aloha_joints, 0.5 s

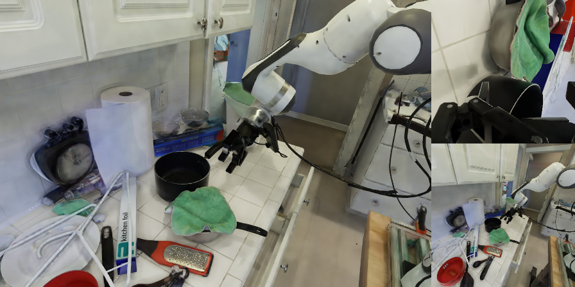R joints -7 35 -18 -105 65 101 -50, 597 -44 114, 12 81 -57, 8 57 82, 88. Camera 320 565 602, 39 -76 -52, -86 -50 8
[-0.124, 0.614, -0.319, -1.827, 1.134, 1.770, -0.869, 1.00]

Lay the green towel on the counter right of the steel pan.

[-0.078, 0.615, -0.274, -1.888, 1.186, 1.861, -0.892, 1.00]
